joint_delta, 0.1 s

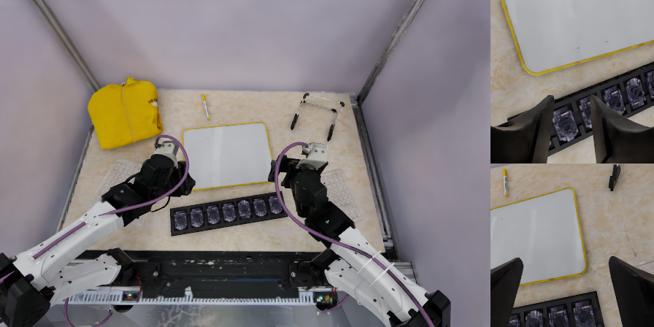R joints 35 46 34 -5 30 22, 288 -189 224, 96 8 -27, 2 -97 -24, 87. L joints -37 63 45 -24 -10 -32, 258 122 155, 68 -31 -66, -14 -94 30, 36. Camera -82 -48 931, 46 -2 -89, 0 -100 2

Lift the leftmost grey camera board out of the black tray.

L464536481372455363499
